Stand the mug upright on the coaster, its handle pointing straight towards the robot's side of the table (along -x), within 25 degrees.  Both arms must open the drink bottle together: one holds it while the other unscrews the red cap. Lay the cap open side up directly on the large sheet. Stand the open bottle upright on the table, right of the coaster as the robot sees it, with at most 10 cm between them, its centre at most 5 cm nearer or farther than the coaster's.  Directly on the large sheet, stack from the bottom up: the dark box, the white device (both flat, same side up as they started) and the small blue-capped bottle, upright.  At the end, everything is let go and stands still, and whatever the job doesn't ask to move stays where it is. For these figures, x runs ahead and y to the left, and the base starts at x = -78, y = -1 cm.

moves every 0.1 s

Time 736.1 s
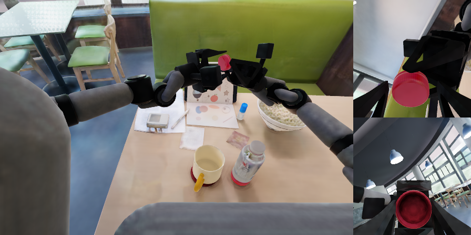C547 R535560360418443495466542584041e602579277 L536562360591493540523590464059e429552286

L498502503
L498501502
R504502500 L488501496
R508505501 L477502491
R502510504500502494490 L476502491
R496514506501503489490 L482501495e488504486
R488521512503506482490 L486501494e490508487
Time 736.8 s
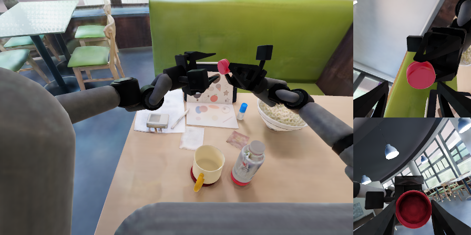C547 R535564360415448496469543585041e603578277 L528563357591493541523591465059e424550281

R483528519503509477490 L485503492
R478538523503510474490 L488504494
R474544527503511471490 L492499498
R470546531503512470490 L497496498e497507495
R466545532503512470490 L497495498e497508495
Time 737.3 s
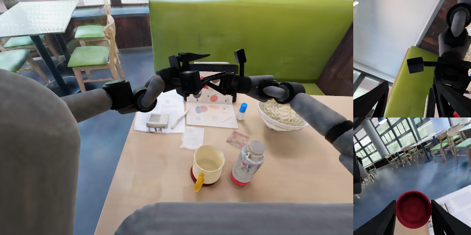C547 R522587374401500513512543590041e600573283 L524562355591493541523591465059e421551277

R465547533503513470490 L497498499
R465548532502513470490 L497499499
R465548532501512470490 L498496500
R465547532501512470490 L498494500
R466546530502513469490e446497528 L497492500e497503496
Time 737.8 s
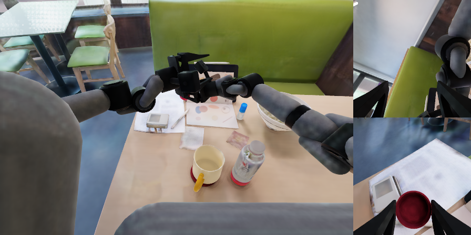C547 R507615390422551536552522583041e583571295 L523561354591493540522591465059e420552276

R465547528501513468490e434495527 L497491500e497503496
R470543519500511475490 L497493500
R474536511500508481490 L497498500
R486527505500504490490 L498495500
R493520501500501497490 L498495501
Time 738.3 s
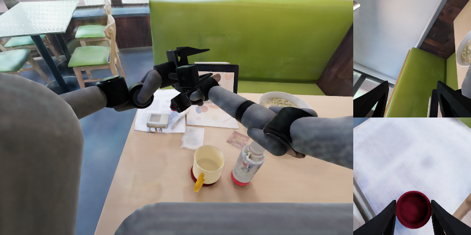C547 R498636397450574545567500574041e559569304 L523558354592493540522591465059e419552275

R499512501 L497497502
R500509500 L498498502e499504498
R498504500 L499497501e499505498
R498502500 L499499501
R497500500500500501518 L499502501
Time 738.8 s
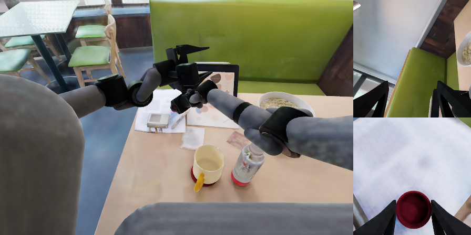C547 R498639398451574546568499573041e557569304 L523557354592493540522591465059e419552275

R498500499500500501518 L499499502
R498500499500500501517 L499499501
hold
hold
hold
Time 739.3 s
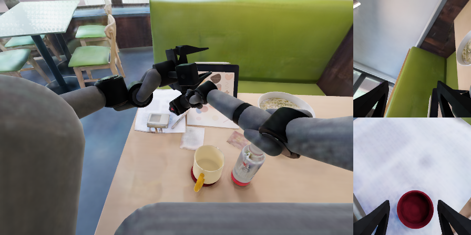C547 R498639398451574546568499573057e557570303 L522557354591493540523591465059e419553274

hold
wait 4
R505489497 L507501499495498502493
R509478493 L514503498491496504493
R522472489500498498500 L530498489487497503500
R533470490502498498500 L541489484486497501500
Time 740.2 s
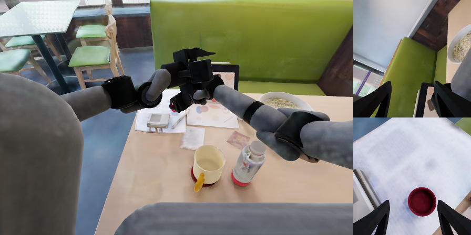C547 R500630394446572544566503575057e568570301 L529560353588504547522585452052e420552276

R554473492503496500500 L549495485484497500500
R569479492504493501500 L550506491483496501500
R578487491503492501500 L542522501482493502500e530512529
R578491491502492502500 L536530507482492502500e533513528
R573489492502492503500 L527541517481489503500
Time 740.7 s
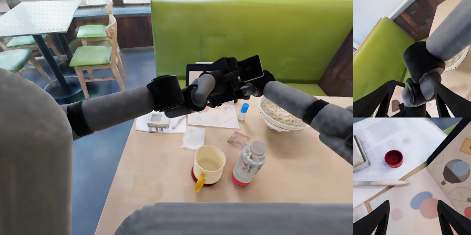C547 R532619391438566542556499583057e594564292 L549571352582525552526565429052e433559287

R571486493502493503500 L525547520480488502500
R567490491501493503500 L521554522478487500500
R564492491501493503500e523495481 L518560523476487499500
R558493492501494503500e516498485 L514561525477486497500
R557498491500495502500 L512559527478486496500e542539499
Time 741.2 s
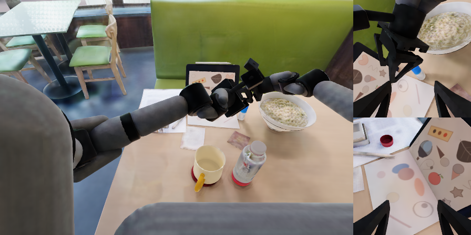C547 R562612389429559537545498589057e606560284 L556600365568547556545534417052e452574293

R549498491499494503500 L511560524478487493500e541537494
R545495493500494503500 L511559523478487491500
R536494495500495502500 L511545517483489490500
R528496495500495502500 L513529511488491489500
R514498496499497501500 L511511504494496492500
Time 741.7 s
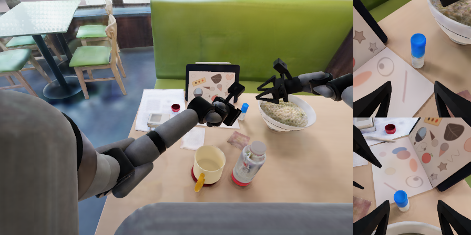C547 R582610387424556532539500592057e608559283 L559624375564555554563502423052e467587290

R501499498 L508499501499499496500
R495499498 L503497501
R496499499 L502497502
R498500499 L502497502
R497500499 L502496502
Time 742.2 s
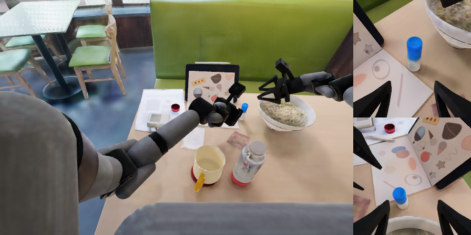C547 R582610387423555532538499592057e608559283 L560624374565554553564500423052e469587290

R497500498 L501498501
hold
hold
L510508508
L520517515
L526519517
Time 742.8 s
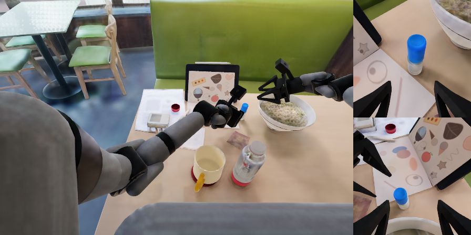C547 R582610387423555532538500592057e608559283 L563629377564555553565499424052e473587291

L529514518
L525507516
L520503512
L514500509
L510500507
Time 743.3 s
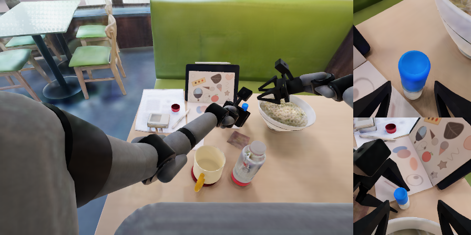C547 R582610386423556532538500592057e608559283 L573636384565554554565498424052e489582295

L505498504501501500460
L503496502501501500460
L501496502501501501463
L500496502501501501476
L500496502501500501476
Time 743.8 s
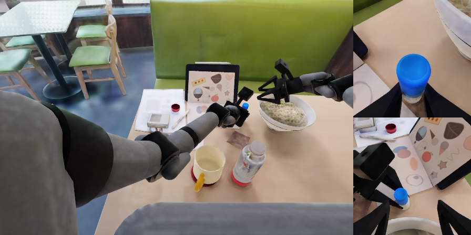C547 R582610386423556532538500593057e608559283 L574637385565554553564498423025e490580296

L500496502501500501476
L499498501
L500498501
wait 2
L501498500
hold
L500488500
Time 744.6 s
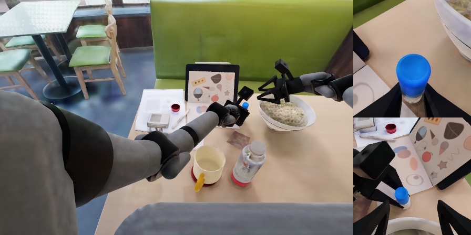C547 R582610386423556532538500593057e608559283 L574636385565554553564499423025e489580296

L500477500
L490471499
L477473498500498500490
L453486493499496501490
L438494488499495501490
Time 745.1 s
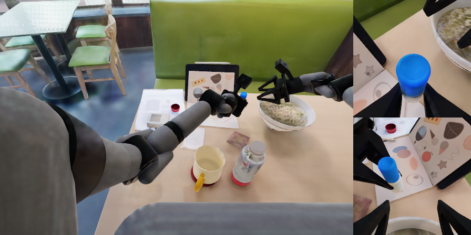C547 R582610386423556532538500593057e608559283 L565620384565552556565500424025e476583294

L431501483498495501490
L429508478497495502490
L430508477498494502490
L431505477498494501490e449511464
L433507473497494501490e452509460
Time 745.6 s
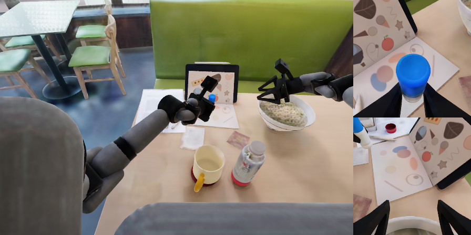C547 R582610386423556532538500593057e608559283 L532617375559552562572501431025e449588281

L434509470497494501490
L437509466497494501490
L436507468498493501490
L438506466498493500490
L440506464498492500490e463487450
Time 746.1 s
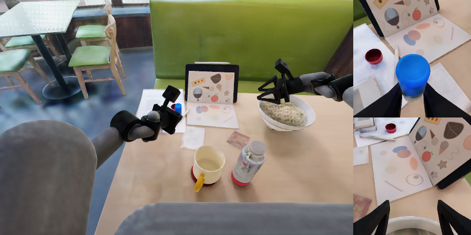C547 R582610386423556531538500593057e608559283 L500617361551553568580500440025e428586261

L450507467498493501490e471487456
L462508471497494500490
L482507481497497499490
L494504491
L503502495
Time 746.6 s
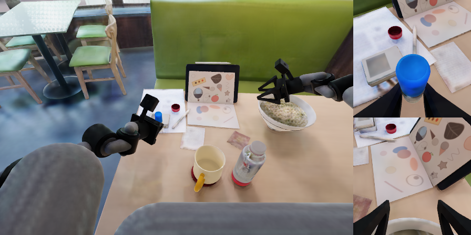C547 R582610386423556531538500593057e608559283 L486619353546555570584500445025e419581249

L503500497
L502501498
L501500498
L501500498
hold
hold
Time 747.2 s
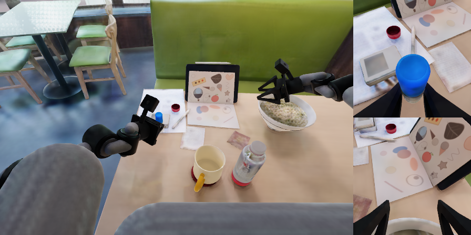C547 R582610386423556531538500593057e608559283 L487619352546555570584499445025e419581249

hold
L497502518
L493505537
L489505553
L490502556
L495505542
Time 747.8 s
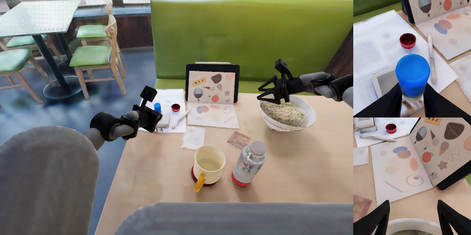C547 R582610386423556531538500593057e608559283 L484623368547554570584498446025e425584259

L496507530
L499509517
L500509511
L501506505
L500504503
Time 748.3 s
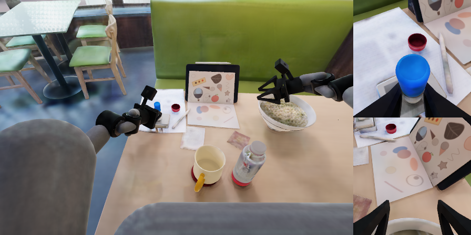C547 R582610386423556531538500593057e608559283 L483628376546554570584498446025e429586264

L500501503
L500501502
L500500501500501501529
L500499502500501501529
L500499502501500501524
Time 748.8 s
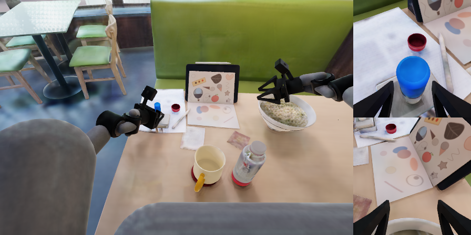C547 R582610386423556531538500593057e608559283 L483628376546554570584498446049e429586264

L499500502501500501506
hold
hold
hold
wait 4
L494491490
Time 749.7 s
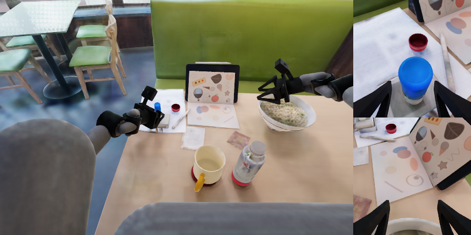C547 R582610386423556531538500593057e608559283 L482628376546554570584499445051e428586263

L487484480
L483478473
L483482469
L507477475
L529472484497500501500
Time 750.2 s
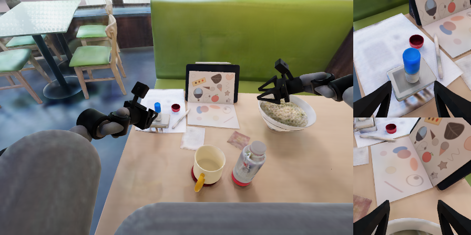C547 R582610386423556531538500593057e608559283 L480617366545555571584500446051e421580257

L542467490
L540462498
L523477500
L510491499
hold
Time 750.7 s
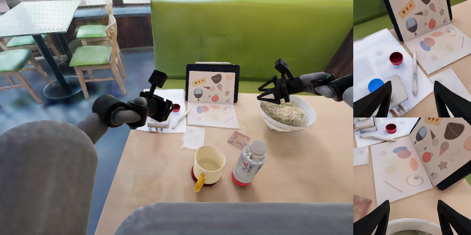C547 R582610386423556531538500593057e608559283 L493605365547553570583499445051e425582262

L499500498
L498500498
L499500498
hold
hold
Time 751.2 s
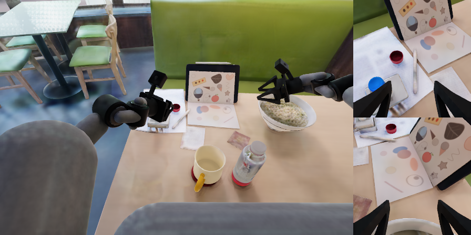C547 R582610386423556531538500593057e608559283 L493606364547554570584499445051e424581263

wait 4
L507500494497511502491
L513500489494521504491
L524498483493529508495
L529499480493532511500
L530497477494535511500
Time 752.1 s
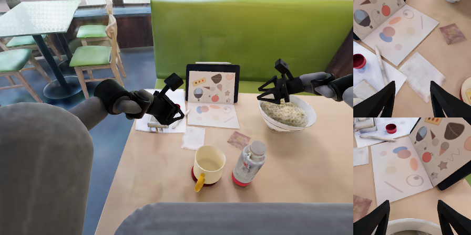C547 R582610386423556531538500593057e608559283 L505607354565567536551496414042e421569270

L523495480497534511500
L518495480498534511500
L517495478499535510500
L514494480501536510500
L511495480502536510500
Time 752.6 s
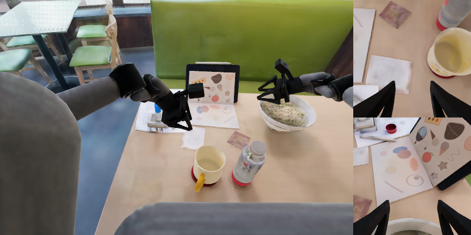C547 R582610386423556531538500593057e608559283 L513607342561579495498496400042e423556280

L508496481503536510500
L507496481504536510500
L505498481505536510500
L504498482506537509500
L502499483507537508500
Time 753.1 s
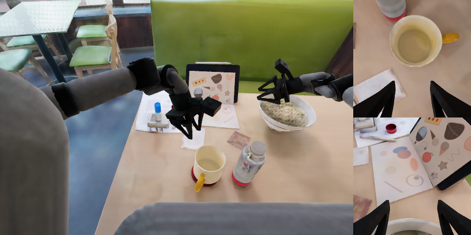C547 R582610386423556531538500593057e608559283 L515607330532589468434497425042e430550287

L501499483508536508500e513483513
L500500484509536507500e514479512
L499498487510537506500
L500497491510533505500
L501500490508529504500e513483509
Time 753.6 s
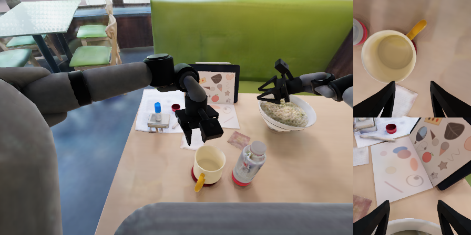C547 R582610386423556531538500593057e608559283 L515607322504596471403497476042e435544292

L501501494505517503500e509484506
L500498503503505501500
L500498505
L499500502
L499500502
hold
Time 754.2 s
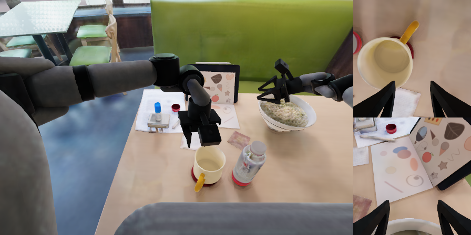C547 R582610386423556531538500593057e608559283 L515607321500596473401496485042e437541293

hold
hold
hold
hold
L501514497501501500500
L502529495
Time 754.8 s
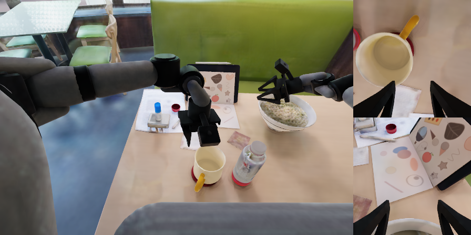C547 R582610386423556531538500593057e608559283 L515608322499597476401496485042e437541293

L503539489e507506503
L502542486498501500500e508506503
L501529491
L503517497
L501514495
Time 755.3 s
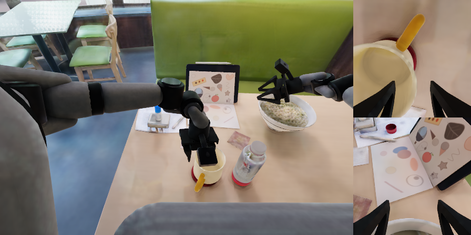C547 R582610386423556531538500593057e608559283 L516624319499597476401496487042e439545294

L500514493
L501507495498500500460e503497502
L501503496499500500460e503495502
L500500498499500500473
L502498499500499499494
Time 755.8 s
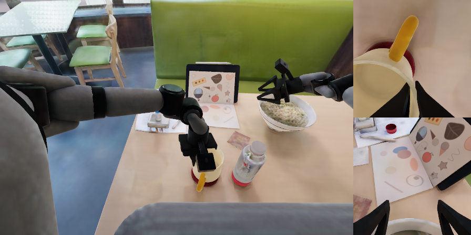C547 R582610386423556531538500593057e608559283 L516628317498597475401495487006e440546295

L501498498499500499495
L501499498499500499495
L501499499499499500495
hold
hold
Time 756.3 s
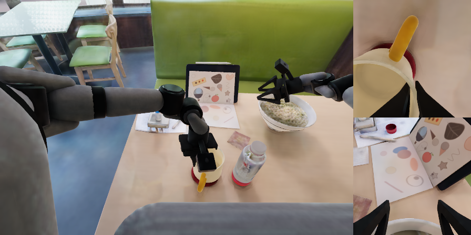C547 R582610386423556531538500593057e608559283 L516628317499597475401495487006e440545294

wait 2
L500493499500498500495
L500487498500495500495
L500488493501483500495
L501492488501473500495
L499502486500476500495
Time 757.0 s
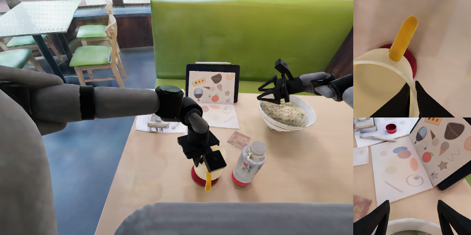C547 R582610386423556531538500593057e608559283 L517624314506597475408496462006e436543292

L498507490499482501495
L499508496500490501495
L500508497
L500506497
L500504499
